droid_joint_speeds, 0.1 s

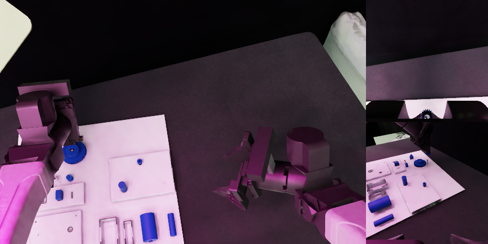R joints -4 79 38 2 -49 -32, 335 -159 108, 56 72 -42, 79 -61 0, 73. L joints -11 126 97 -11 0 0, 566 137 78, 75 -15 -64, -20 -98 0, 13. Camera 158 -2 769, 44 -15 -89, -32 -95 1

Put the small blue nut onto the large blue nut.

[0.00, 0.00, 0.00, 0.00, 0.00, 0.00, 0.00, 0.00, 0.01, 0.03, -0.03, -0.01, 0.00, 1.00]
